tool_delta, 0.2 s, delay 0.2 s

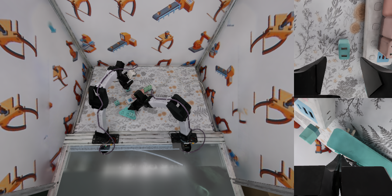R -139 891 395, -64 76 14, 53 56 -64, 0. L -175 848 597, 39 89 22, 51 -1 -86, 69. Camera 943, 1 87 48, 100 -1 0

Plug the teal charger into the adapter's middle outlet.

R503506502497501500500 L498500501500500500501
